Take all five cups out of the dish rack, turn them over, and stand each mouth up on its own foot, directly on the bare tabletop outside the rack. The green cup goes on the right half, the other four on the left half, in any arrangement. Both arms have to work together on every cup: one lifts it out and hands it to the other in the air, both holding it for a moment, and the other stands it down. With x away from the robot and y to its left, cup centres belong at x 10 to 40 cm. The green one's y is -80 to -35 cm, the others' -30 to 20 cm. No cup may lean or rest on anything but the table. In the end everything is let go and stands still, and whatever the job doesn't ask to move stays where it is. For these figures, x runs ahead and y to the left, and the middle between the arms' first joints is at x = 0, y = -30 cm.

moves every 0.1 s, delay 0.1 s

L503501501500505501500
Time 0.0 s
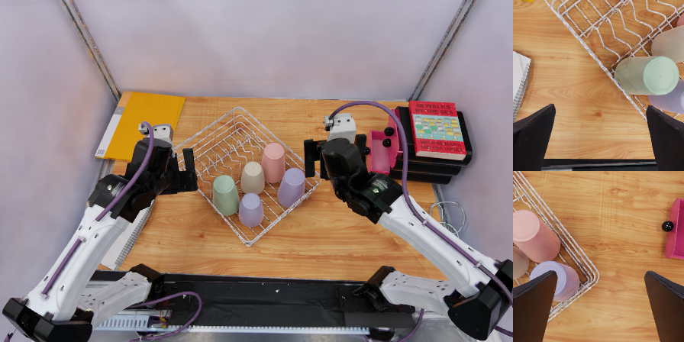C559 R545677370496544590600494507086 L449682355507569573599488502085

L506502502500510502500
L510503503500518503500
L512505505500523504500
L516506507500527504500
L521507508501530504500
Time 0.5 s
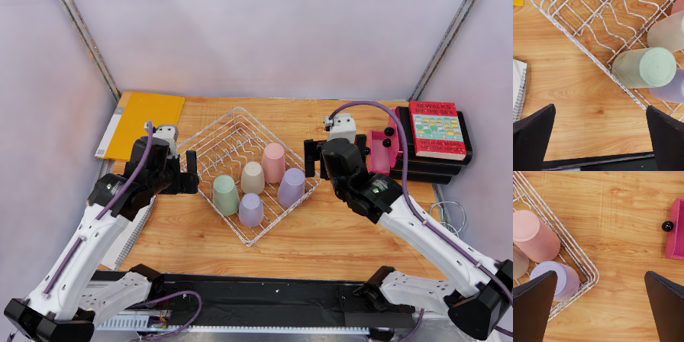C559 R545677370496544590600494507086 L451684356518571568598491484085

L524507509501532504500
L525506509502533504500
L525505510503533503500
L526503510503533503500
L526500510504533502500
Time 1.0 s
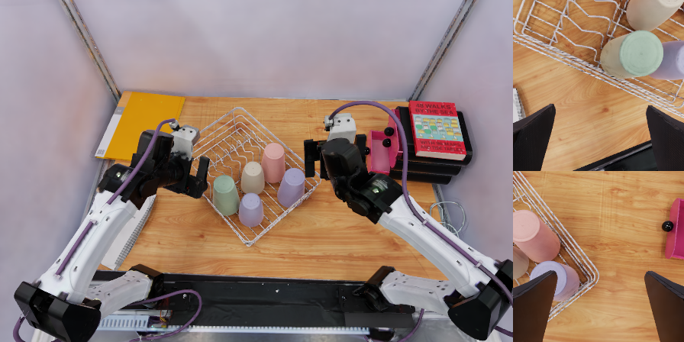C559 R545677370496544590600494507086 L458689358537575555587494451085

L526498511505533502500
L526496511505533501500
L526495510505533501500
L524496509505532500500
L522497506504530500500
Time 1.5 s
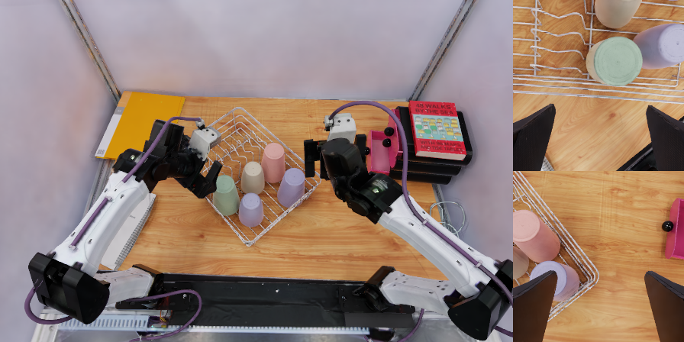C559 R545677370496544590600494507086 L465691362550576542567497426085

L518498501502526500500
L515497500502523500500
L514497499501522500500
L513497498501523501500
L513498498500523501500
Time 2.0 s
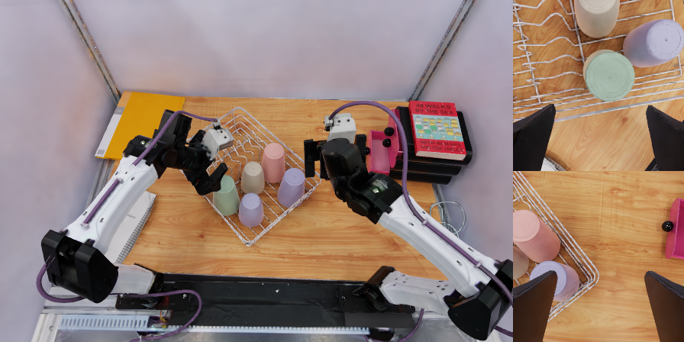C559 R545677370496544590600494507086 L470692365557577530547499412085

L513499497500523501500
L509499495499517500500
L507497494499512499500
L505496493499508498500
L505495494499506497500
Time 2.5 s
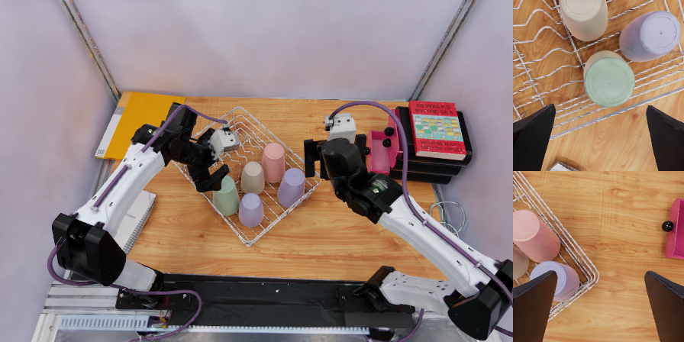C559 R545677370496544590600494507086 L471693365558579520532500405085

L506495495499504497500
L505495495499504497500
L504496496499503497500
L503497497
L502499499
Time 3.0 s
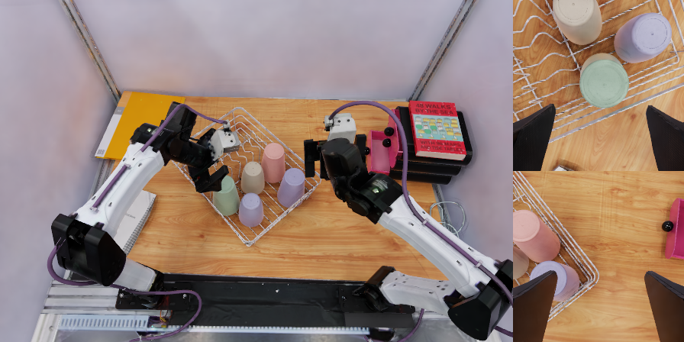C559 R545677370496544590600494507086 L473691364561577517529499404085

hold
hold
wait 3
L505515500
L510529499
L510531499
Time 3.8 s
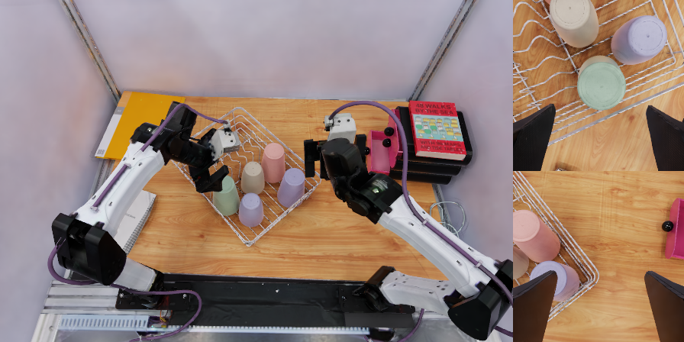C559 R545677370496544590600494507086 L474696363562577515527497404085

L511536501
L511535508504498500500
L509534509504497500500
L506534508503497501500
L503531510504497501500
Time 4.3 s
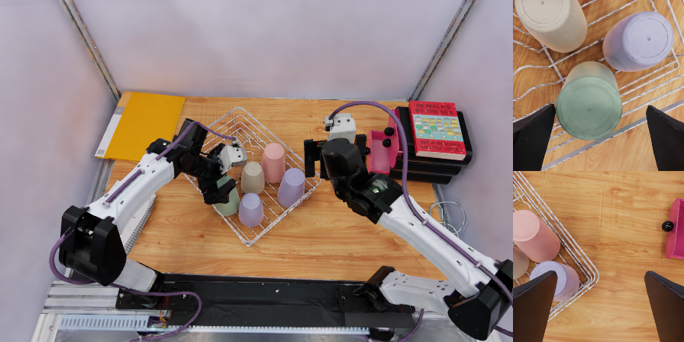C559 R545677370496544590600494507086 L477707362562577513526496404085

L501523509504497501500
L500515507503497501500
L500507507503497501491
L499504505503497501491
L498505503502497502493
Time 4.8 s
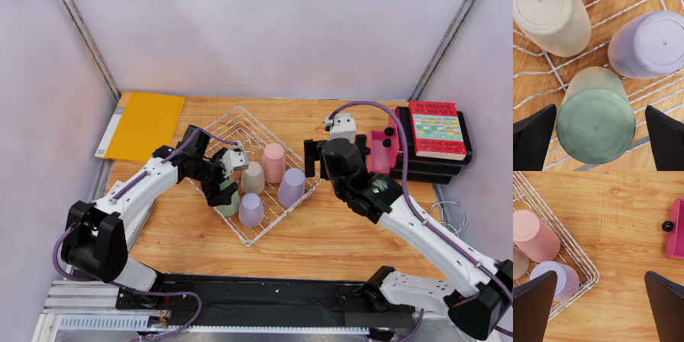C559 R545677370496544590600494507086 L478711364563576515526498404077

L498506502501497502500
L498505501501498502500
L499503501
L499501501501499501460
L499499501500499500460
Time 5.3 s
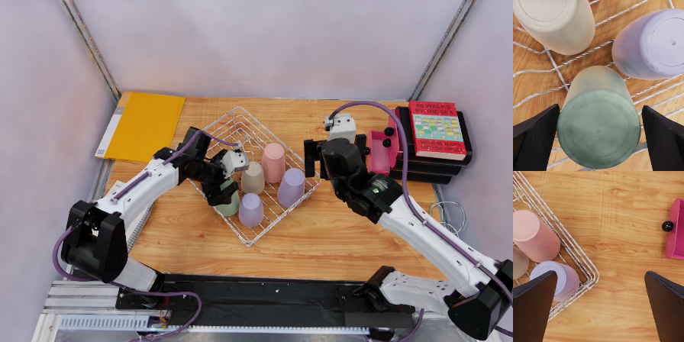C559 R545677370496544590600494507086 L477713364561577518529499404068

L500499500500500500460
L500499499500500500460
L500499499500500500460
R498500500501498501460 L500484499
R496499500502496501460 L500469499
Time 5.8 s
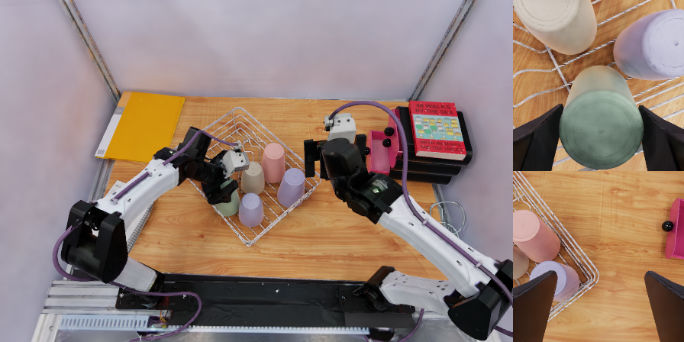C559 R545677370496544590600494507075 L477713364561577518529499404069

R496499500502496501471 L500469499
R493493501504495503500 L500459499
R492488502506495504500 L499457497
R491487502507494505500 L499448497
R493488502506495504500 L500457498
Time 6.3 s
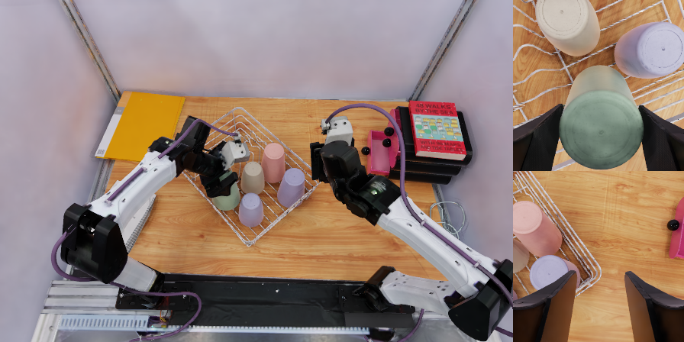C559 R544679369491545589599493513046 L478697367561576520529502404069

R492488502506494505500 L500460498495499498490
R490487502507494505500 L500464498490498497490
R489487502507493505500 L502457501488497495490
R491486503507494505500 L503467500489498494490
R487485503508492506500 L503468499484496490490
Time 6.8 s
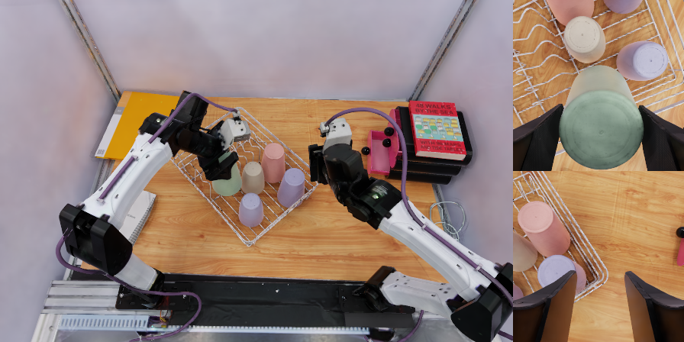C559 R541679369485543589598495519046 L480683370563575520532499405069

R484485503509490506500 L504467499479495487490
R486486502508492506500 L505471500482495488490
R483484503509491506500 L508470503480495486490
R481482503509489507500 L509470500477494484490
R478482503510488507500 L512469506475493481490
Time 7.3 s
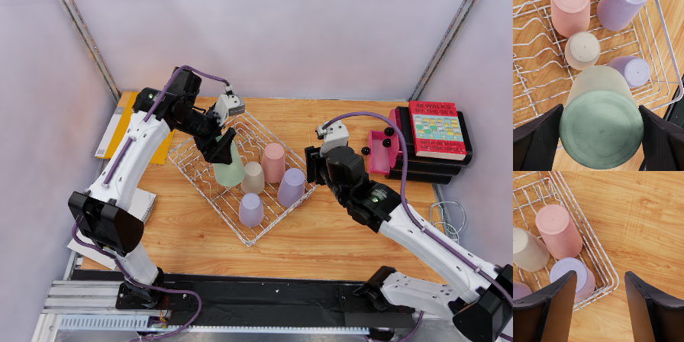C559 R536679369474538589596498529046 L481672375571569513538477411069

R476481502511487508500 L511474509474491479490
R475480502511486508500 L512484506472491479490
R475479502512486509500 L513487506472491478490
R474477502512485509500 L514487509473491477490
R473477501512485509500 L515486513474491476490
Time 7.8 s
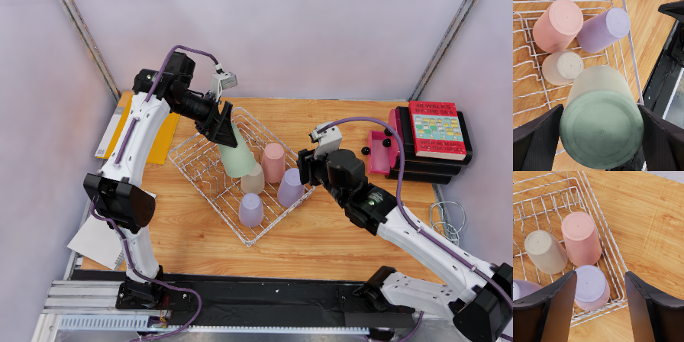C559 R530679369461532586591501541046 L484671379581559505543448426069

R473477501512485509500 L515484518477491476490
R473478501512486508500 L515484520477491475490
R473480501511486508500 L514488520477491475490
R473481502511485508500 L514490521476491475490
R474483502511485507500 L513491522477491476490
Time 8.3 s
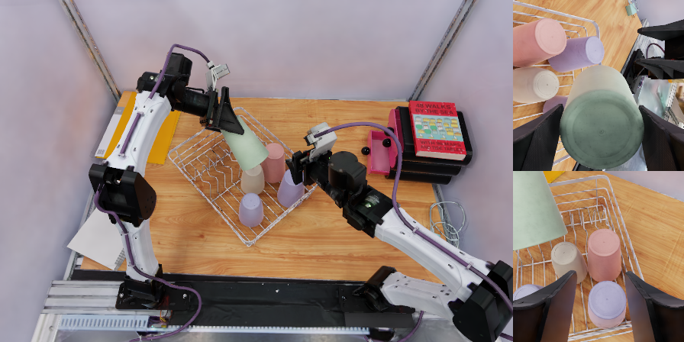C559 R521676369444521581583503556046 L489673386591540505538419455069

R474484501511485507500 L512487523480491475490
R478483502511486507500 L510484522482491475490
R480482502511487507500 L507480519485492476490
R486483502509490506500 L503469513493495480490
R488484501509491506500 L502463509496496481490
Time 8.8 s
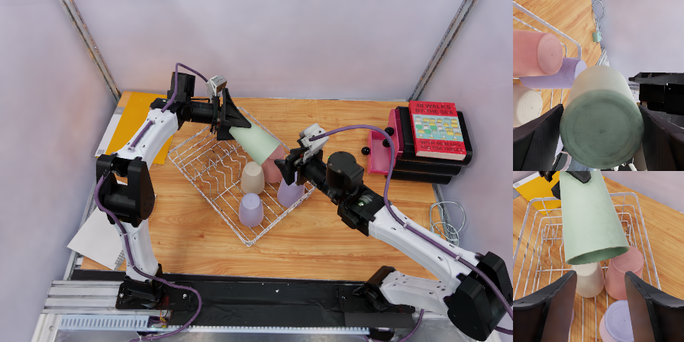C559 R514675369433513573574503567046 L494680394597524511525404487069

R490485501508492506500 L500463506497496482490
R490487501508492505500 L499469503495496483490
R493488502506494504500 L498471502498498487490
R493488501506494504500 L497473503498497487490
R494488501506495504500 L497476503498497487490
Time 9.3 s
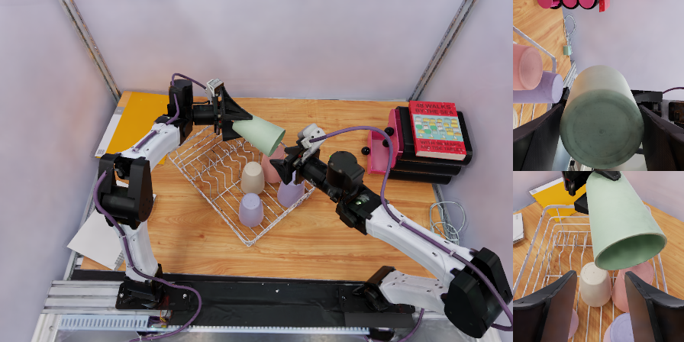C559 R512674368428509569569503572046 L495677396598512516512401498069

R494489502506495504500 L497483503495496487490
R495490502505496503500 L497483503497497490490
R496490502505497503500 L496483504501497493490
R498490502505498502500 L496486504503498496490
R498490502505499502500 L496492504503498498490
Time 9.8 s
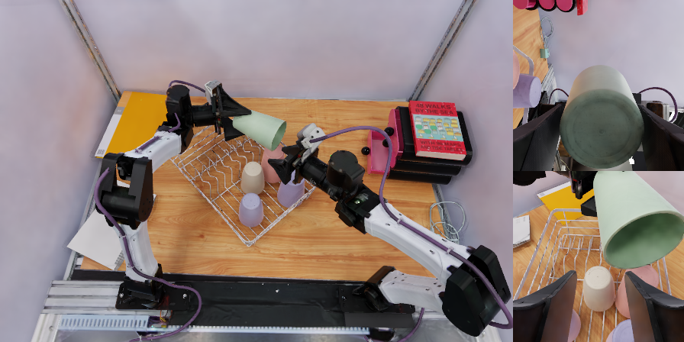C559 R511673368425506566566503575046 L496674396598503518502400505069

R499492502504499502500 L496494504503498499490
R499492502504499502500 L496496504502498499490
R500493502503499502500 L496496503
R500496502 L497497503
R500498501 L498499502
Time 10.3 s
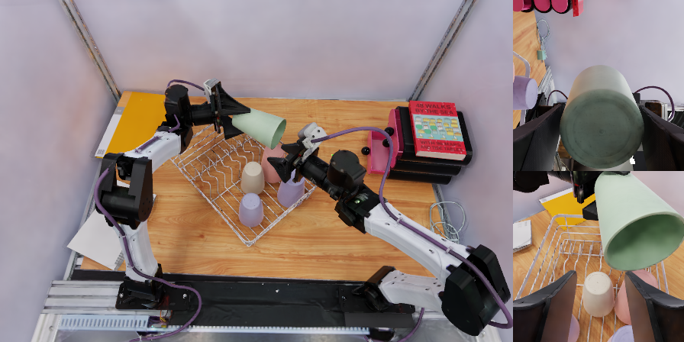C559 R511671369425502566566502575046 L495673396598501518501400504069

hold
hold
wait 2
R500500500500502500500 L511500492500503500490
R499499501500503500500 L523500485500506500490
L532500477500509500490
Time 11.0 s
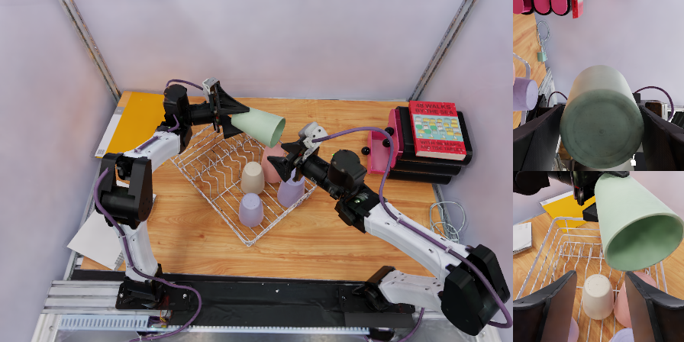C559 R511671369424502565565502576046 L495673396598501519501400503069

L539500471500512500490
L532500475500510500490
L522500482500507500490
R498499499500501501460 L510500491500504500490
R498499499500500501460 L505500495
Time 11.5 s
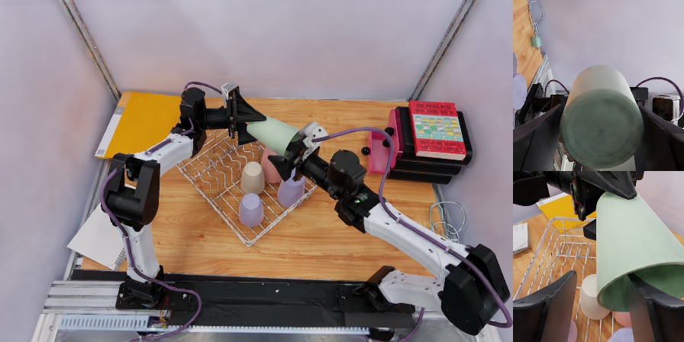C559 R511671370426502567567502574035 L506673389600501508501400503069

R499499500500500501466 L503500497
R499499500501500500491 L502501498
R499499500501500500491 L502501498
R500499500501500499492 L502502498
L502502499
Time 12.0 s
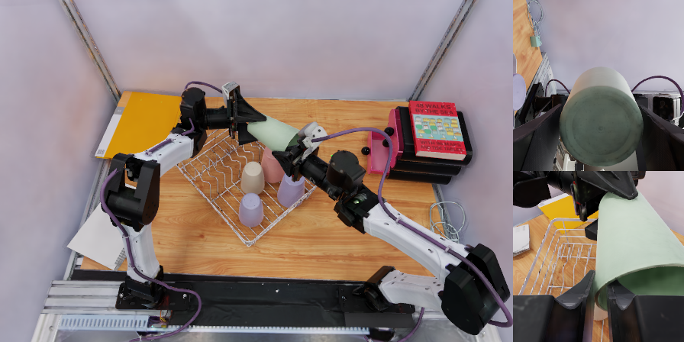C559 R510671369426502567567503574008 L506672388600501508501400502069

L502502499
L502502499
L502502499
L501502499499500501517
L501502499499500501517
L501502499499500501516
R500499500500500501493
R500498499499500502493
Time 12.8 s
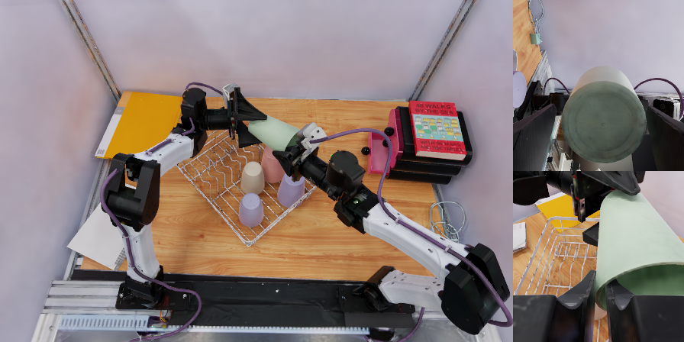C559 R511671370426502567567500574007 L506673388600502507502400505084

R499498499499500502493 L500497500
L500497500
R510499491498500501493 L489497507503497500500
R520499484 L479497514503493501500
R531499474495499496493 L471497514506490505500
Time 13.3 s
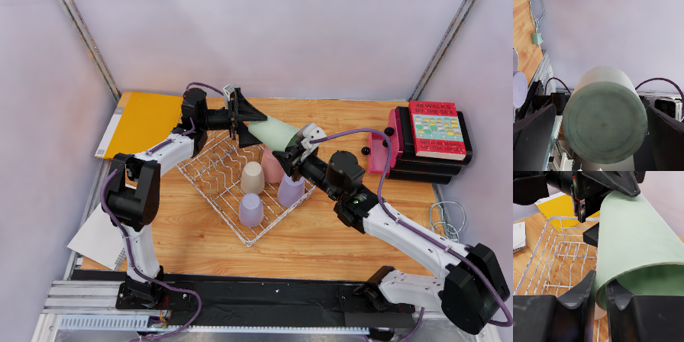C559 R511672368426503568568500574007 L506674388600502508502400503084

R538498468492499491493 L466496512508488509500
R531499475492499491493 L471493507508489509500
R528505476488498486493 L477491497511491511500
R525506476486497482493 L481494493513491514500
R530505471484497478493 L479498490514490517500
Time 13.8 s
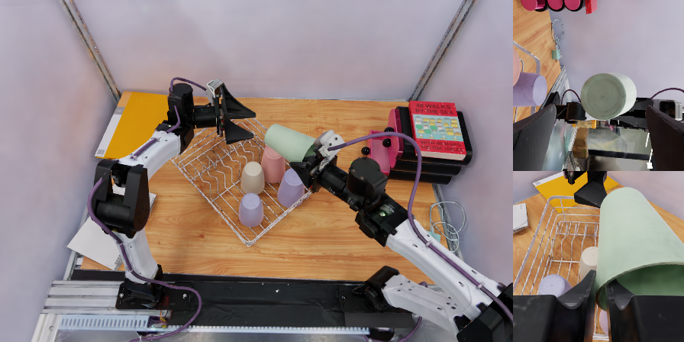C559 R522672359428517567568500573007 L497673391597512520513401495084

R535502465484497477493 L476498489515489519500
R539508461483497476493 L472498488516489520500
R541515460482497475493 L470500488516488520500
R541525459480498475493 L470503488515488520461
R541529458480497475493 L470506487514488520461
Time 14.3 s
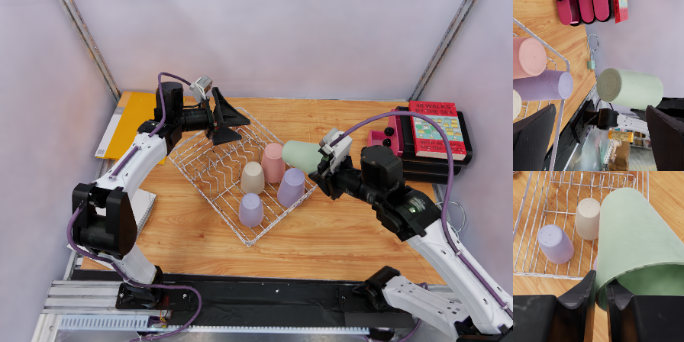C559 R534671349435546561566495575007 L490670386590526535535409478074

R532524467485498481493 L476510491508491516472
R532524469486499482493 L476512491508491516500
R533524470486499481493 L475513492508490516500
R528516476489499485493 L478512493506492513500
R527517477489499484493 L476506490509491514500
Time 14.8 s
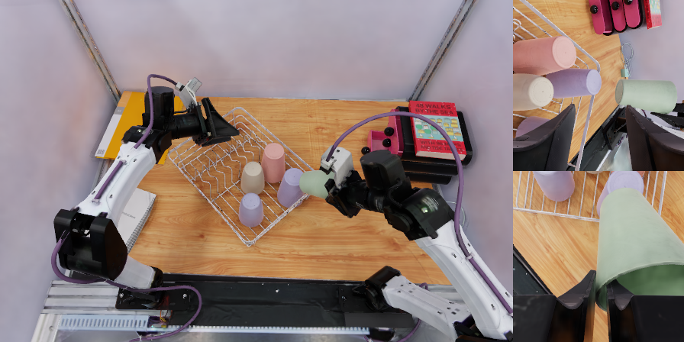C559 R544681338447570548563494578007 L483672381580537547554421472046

R526520478487500482493 L475504490511490516500
R524525480485500478493 L471507488512489518500
R522526482484500477493 L470506487513488519500
R516526486484499476493 L470506488513488520500
R514525489484499476493 L471508488513488520500
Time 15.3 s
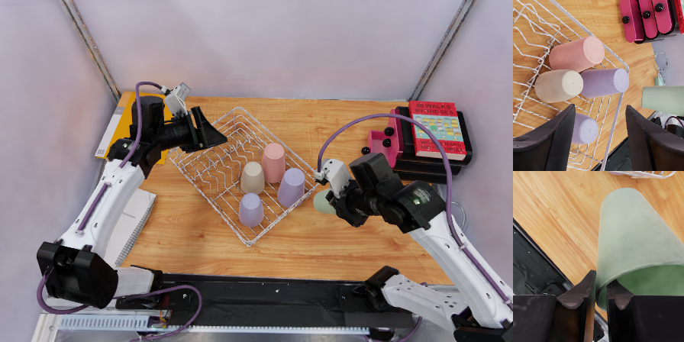C559 R551690332465587535561493579007 L473670377566542562571438467046

R512524492484500476493 L472509488512488521500
R511523493484500477493 L471510488512488521500
R511523493484501477493 L472508490513488521500
R511522492484502477493 L473508492513487521500
R510528492487502480493 L476508495513487520500
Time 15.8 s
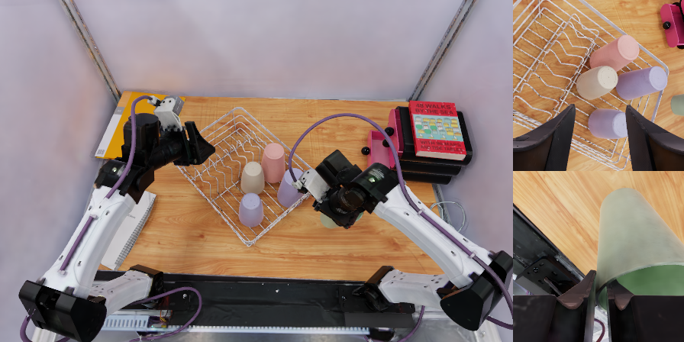C559 R552702332493599514555492583007 L465670369547543577588465467046

R511534492489502482493 L477507497513487520500
R511526492493502488493 L481507502510489515500
R511530492494503491493 L482504504511488515500
R509530493496503495493 L483502505512488515500
R508528494497502496493 L487500505513488514500
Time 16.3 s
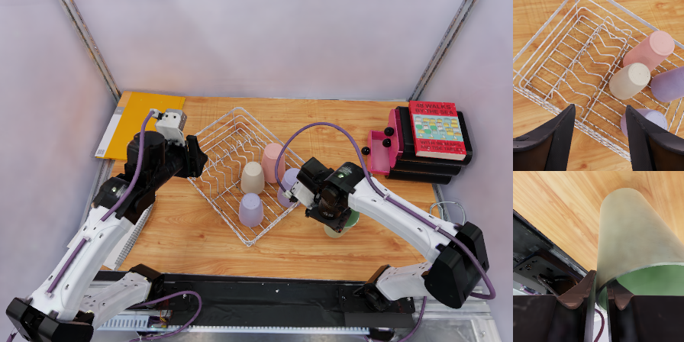C559 R553713331503600508554492583007 L461673366531542585595488471046

R508525494497502496493 L488496506513488513500
R506514495498502497493 L489494509511490508500
R506508495498502497493 L490495509508492504500
R508504494498502496527 L492496509506493501500
R509503492497502496527 L495496507504495499500
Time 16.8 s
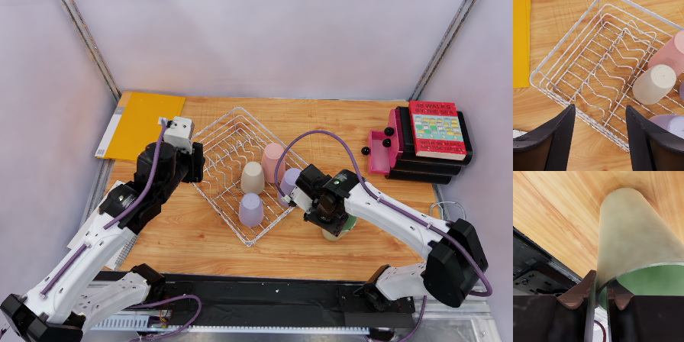C559 R552717332502600509555491583009 L459672367521539590597501476046

R510503491496502495524 L497496506504496498500
R510503490496502495500 L498497505503497498500
R510503490496502495500 L499498504502498498500
R509503490496501496500 L500498503
R506502493496500497500 L500499502
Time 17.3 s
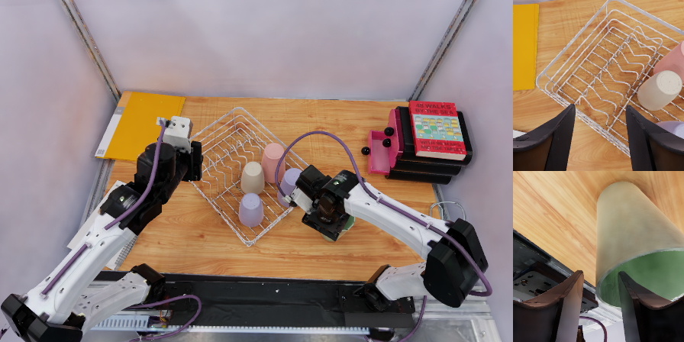C559 R554718331505600508556491582033 L458671368519536591598501479046

R503493495501499502500
R500484498506499507500
R496473499513498513500
R494463499517497517500
R486462501519497520500
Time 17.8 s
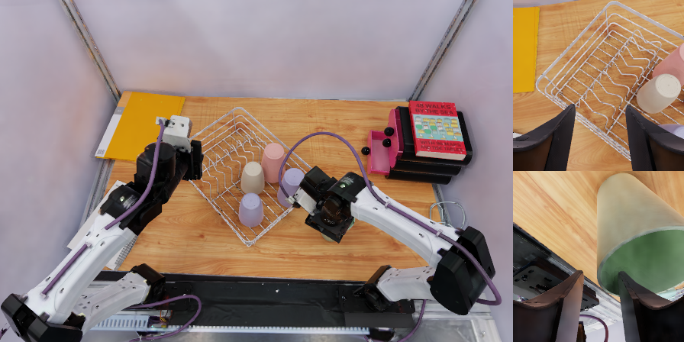C559 R555712329498599516556488582033 L458671368519535592598500479046

R479466505518498522500
R466476512513498520500
R454484519511499520500
R444488523509499520500
R450488522508499518500
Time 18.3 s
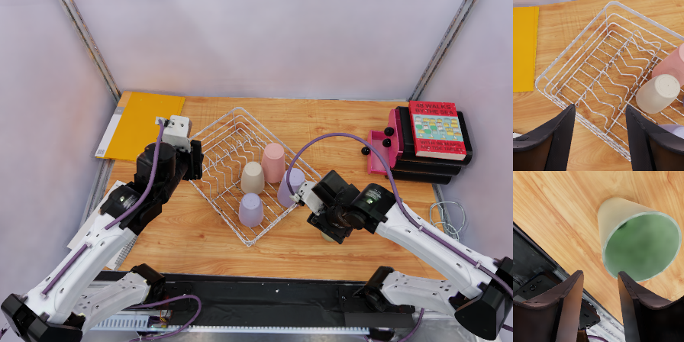C559 R548707330482594529556486582033 L458671368519535592598500479046

R448485524508500519540
R445482525508500520540
R438481527509499522537
R444479524508499520510
R443477525509499521506
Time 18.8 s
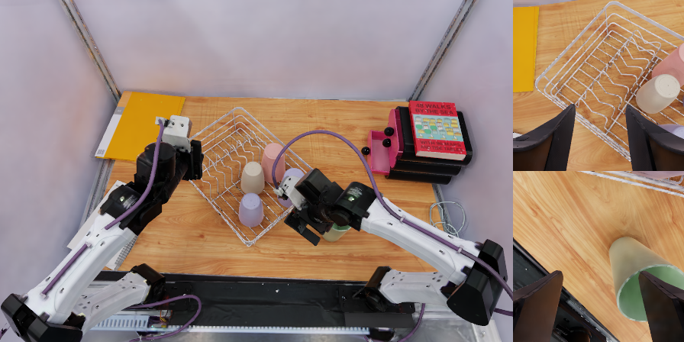C559 R533708336471590532558490581080 L458671368519535592598500479046

R441475526509499521500
R435475528510499523500
R444476524509499520500
R443475525509499521500
R444472524509498522500
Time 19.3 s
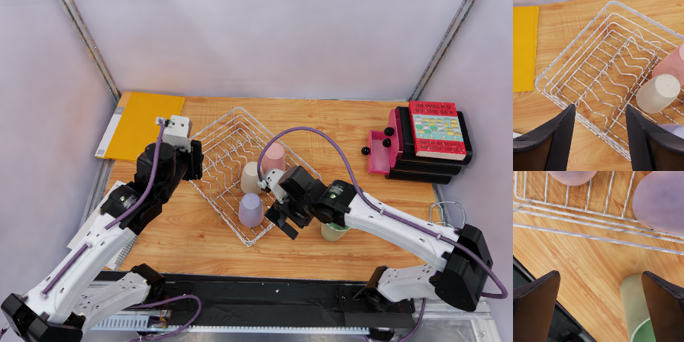C559 R521709340462586535559493581080 L458671368519535592598500479046

R442471525509498522500
R445472523509498521500
R454471519508498519500
R458471517508498518500
R462471516508498518500
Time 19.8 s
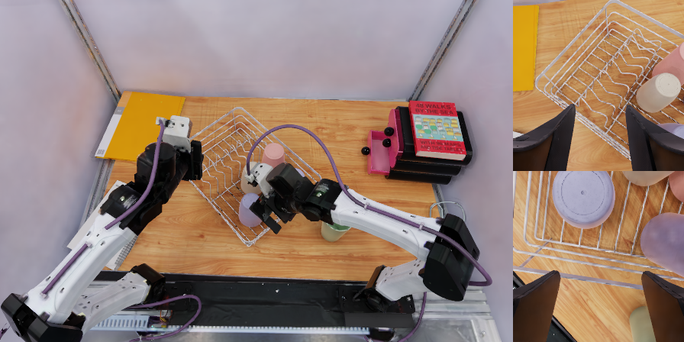C559 R510708345454580538560496580080 L458672368519535591598500479046

R463471516508498517500
R465472515507498516500
R467473514507498515500
R468473513507497515500
R469472513507497515500
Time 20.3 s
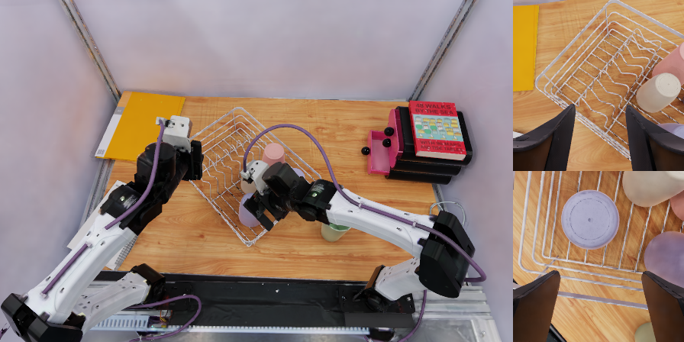C559 R504708347449576540560498580080 L458672368519535591598500479046

R470472512507497515500
R473473511506498514500
R476474509506498512500
R478475508505498511500
R479476508505497511500
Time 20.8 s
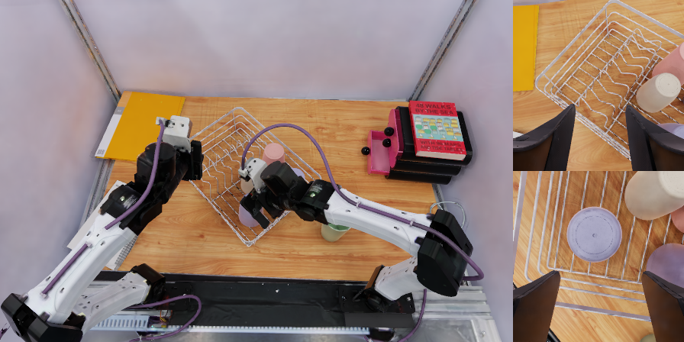C559 R502707348446573541560499580080 L458672368519535591598500479046

R480476508505497510500
R481476509505498510500
R483477509505498509500
R487482507504498508500
R492490504503499505500
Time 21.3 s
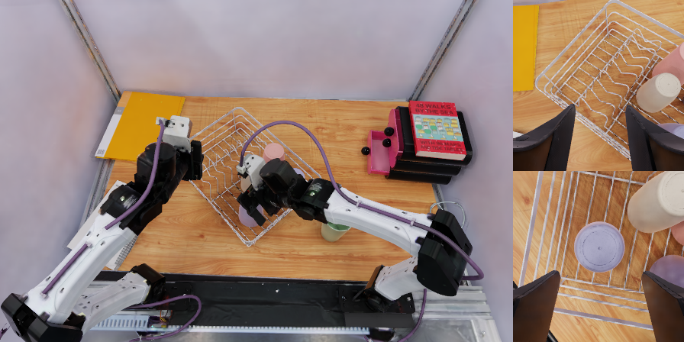C559 R498702349440568543559501581080 L458672368519535591598500479046

R497497502
hold
R502501500
R503502500
R503502499
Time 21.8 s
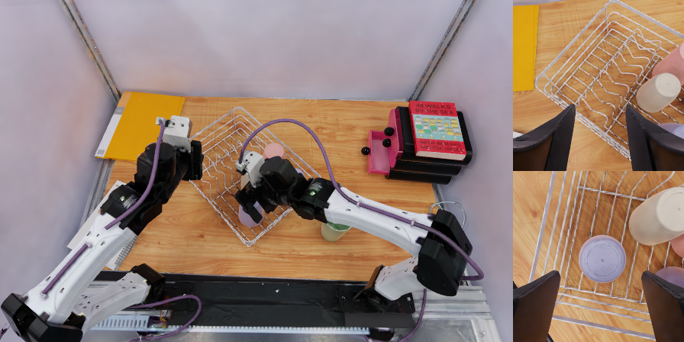C559 R496701350438565543558501581080 L458672368519535591598500479046

R503502499
R503502499
R503502499
R503502499
R503502499
R503502499
R503502499
R502502499
R502502499
R502502499
R502502499
R496513506
R490524513
R485536516
R481545517
R486542514
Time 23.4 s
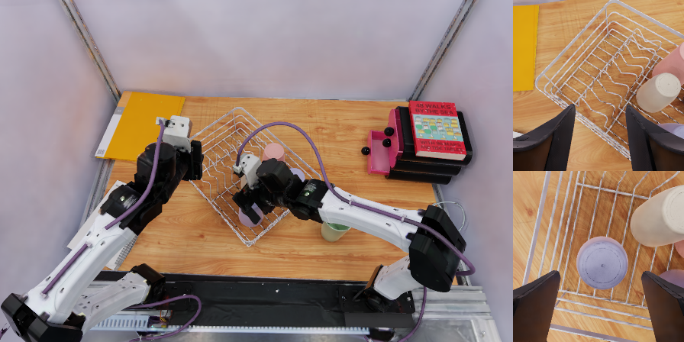C559 R494710352440568542558501582080 L458672368519535591598500479046

R489532512
R491515510502500504500
R491505510502500504500
R492500508502500504494
R494501507501500503494
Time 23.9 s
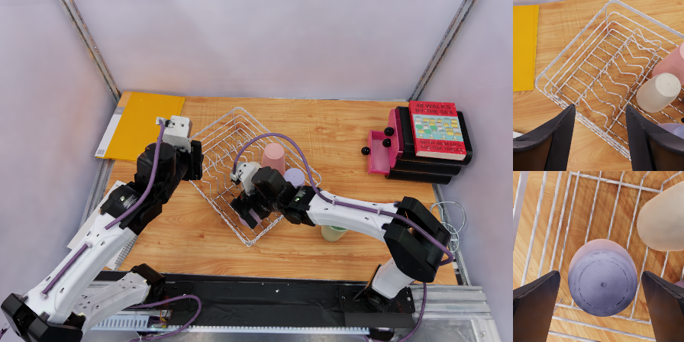C559 R493717353439568542557501582079 L458672368519535591598500479046

R495503506501501502495
R496504506
R497504505
R499503503
R500500502500500501460
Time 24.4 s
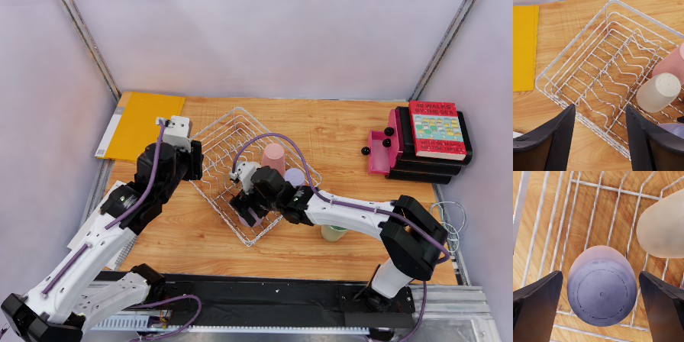C559 R492718354439567543558501582075 L458672368519535591598500479046

R500499501500500500460
R500500500500500500460
R500500499500500500460
R500500499500500500460
R500486499
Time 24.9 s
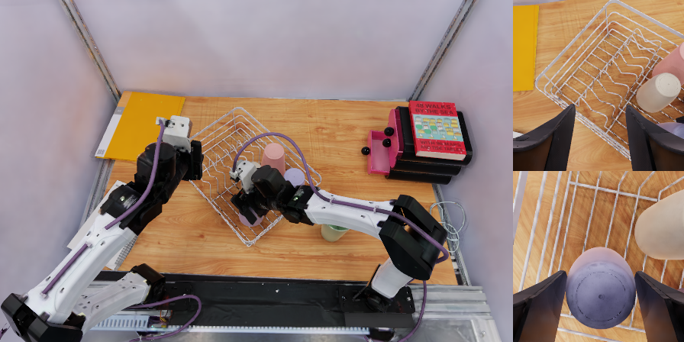C559 R492718355438566543558501581067 L458672368519535591598500479046

R500472499
R501457501497501503490
R501443504495502507490
R502438506494502510490
R505438508491504515490
R506442507486504518490
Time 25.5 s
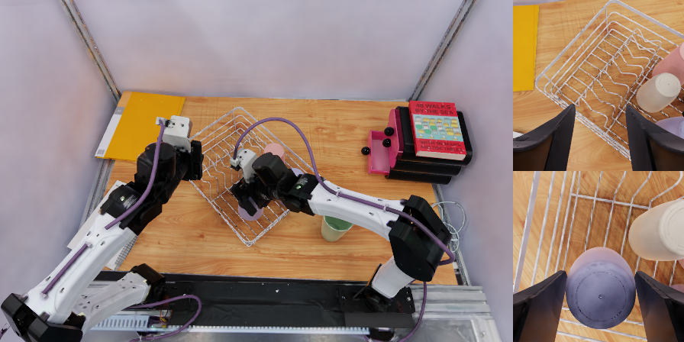C559 R492704358435565541560510579067 L458672368519535591598500479046

R507446508483505520490
R506444509482505522490
R505441510482504523490
R505439511481504524490
R506439512481503525490
